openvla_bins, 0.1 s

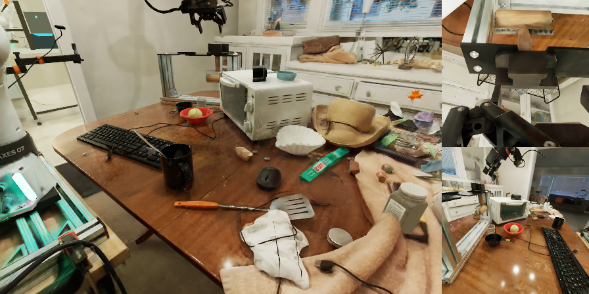R -43 -506 955, 17 46 87, -96 -11 25, 84. Camera 366, -2 -88 -47

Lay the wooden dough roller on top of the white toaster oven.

128 128 128 128 128 128 254
